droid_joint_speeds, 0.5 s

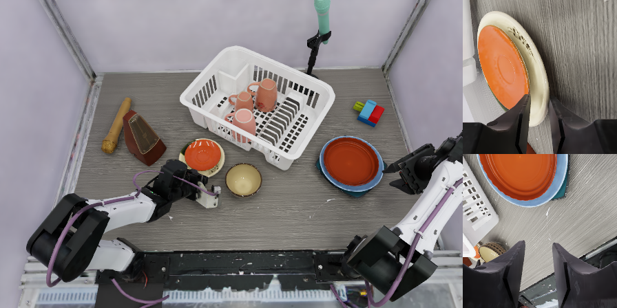R joints -45 65 69 -76 -21 20, 184 -386 201, 46 3 -89, -78 -47 -42, 32. L joints -33 77 20 15 6 76, 282 141 27, 57 -49 -66, -69 16 -71, 21. Camera -166 8 944, 50 2 -87, -1 -100 -2

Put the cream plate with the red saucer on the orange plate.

[0.00, 0.00, 0.00, 0.00, 0.00, 0.00, 0.64, -0.01, 0.00, 0.00, -0.01, -0.02, -0.01, 1.00]
